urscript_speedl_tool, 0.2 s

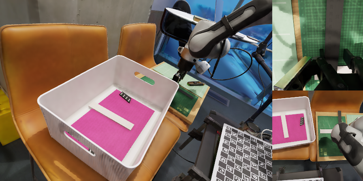R 335 402 647, 0 100 -4, -60 -4 -80, 41. Camera 440, 17 60 79, 96 -27 0

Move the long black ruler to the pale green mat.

speedl(in_tool([-0.002, -0.001, -0.001, 0.00, 0.00, 0.00]), a=5)
rq_move(143)
